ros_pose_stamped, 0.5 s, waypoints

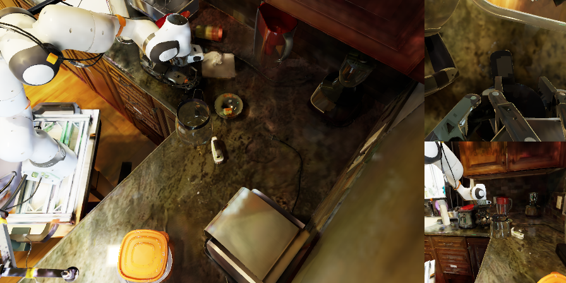R 524 291 432, -4 -7 -100, -85 53 -1, 46. Camera 635 -477 1446, 1 45 -90, 100 -2 0
pose: {position: {x: 0.5235, y: 0.2909, z: 0.4319}, orientation: {x: 0.486, y: -0.873, z: 0.023, w: 0.035}}
gripper: {position: 0.0463}

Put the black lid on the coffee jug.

pose: {position: {x: 0.5373, y: 0.2750, z: 0.4051}, orientation: {x: 0.548, y: -0.836, z: 0.023, w: 0.034}}
gripper: {position: 0.0462}
